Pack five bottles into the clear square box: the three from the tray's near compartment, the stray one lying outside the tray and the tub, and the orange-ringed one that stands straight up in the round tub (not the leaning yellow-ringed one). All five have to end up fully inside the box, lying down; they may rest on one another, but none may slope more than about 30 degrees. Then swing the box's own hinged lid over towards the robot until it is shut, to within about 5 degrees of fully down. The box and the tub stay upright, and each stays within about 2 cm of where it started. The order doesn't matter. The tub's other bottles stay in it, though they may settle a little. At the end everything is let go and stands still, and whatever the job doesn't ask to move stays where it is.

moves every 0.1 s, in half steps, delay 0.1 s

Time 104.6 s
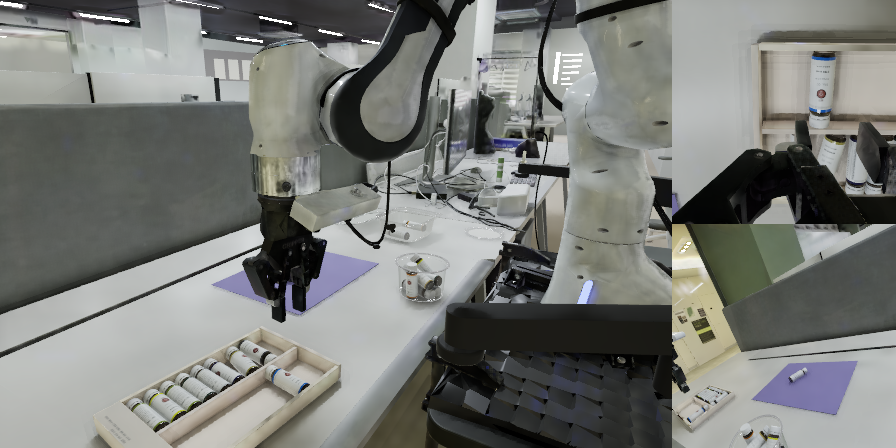C517 R482578385500600500438500422037e566434405

hold
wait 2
R501530494
R499560488
R497574483
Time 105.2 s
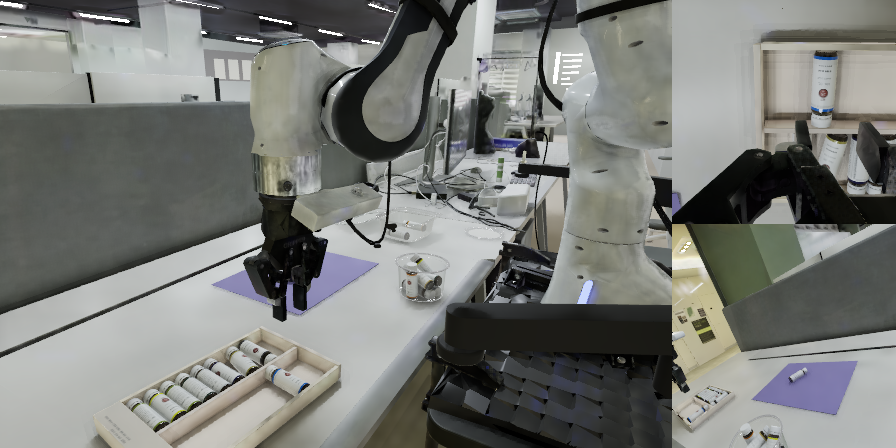C517 R483579385500600501438501422037e564434405

R494596480
R489602480
R487600481
R483576484
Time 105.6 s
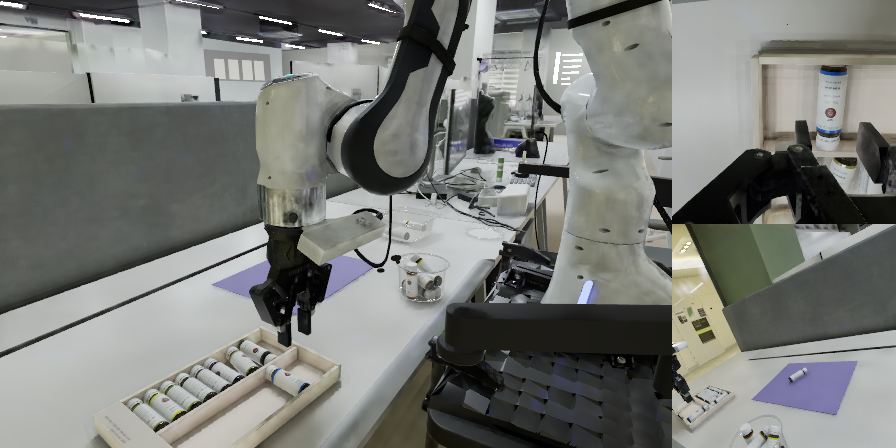C517 R484591384500600501438501422037e558438405

R480566487
R479556488
R481552489
R483550490
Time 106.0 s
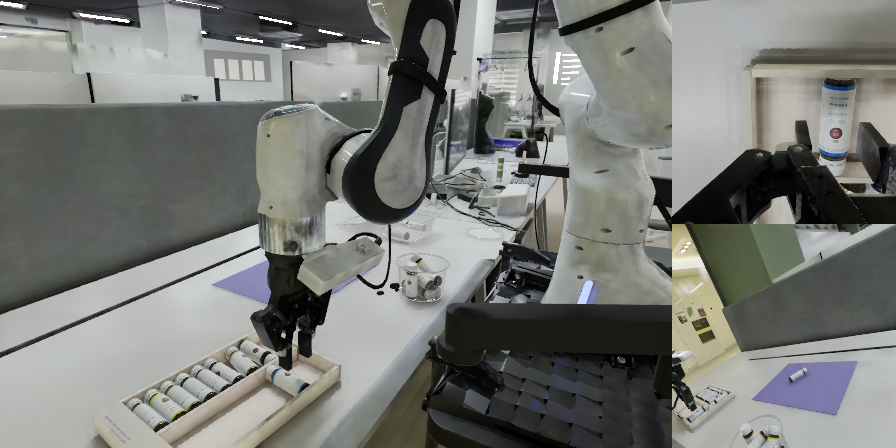C517 R484598383500600501438501422037e552443404

R483546490
R483542490
R484538491
R484538491
